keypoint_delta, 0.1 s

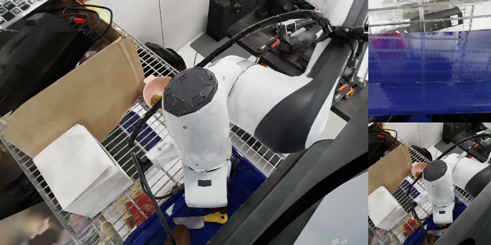R 76 552 90, 20 96 -20, 74 -2 67, 53. Camera 611, 0 89 45, 100 0 0

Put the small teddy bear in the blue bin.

R496467506499500499500500499
